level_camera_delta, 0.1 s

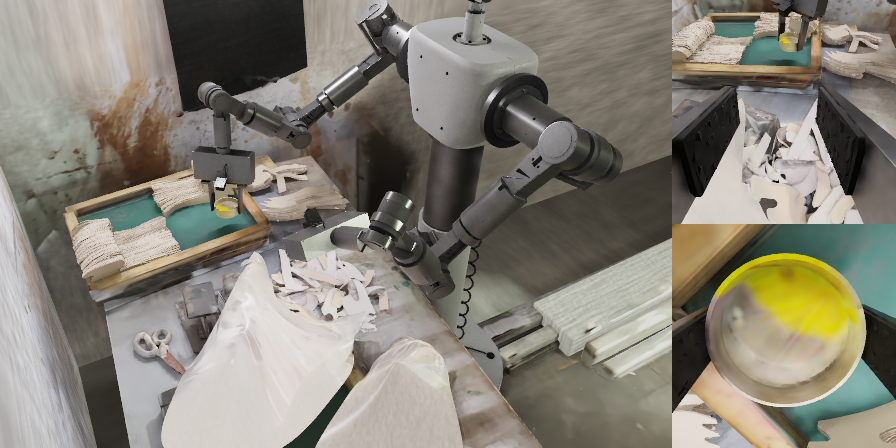R -315 1026 1447, -4 99 -14, -99 -1 17, 73. L -86 839 1090, -52 47 71, 81 0 59, 44. Camera 1126, 0 60 80, 100 0 0

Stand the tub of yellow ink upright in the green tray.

R499513502501500500459 L500500500500500500499
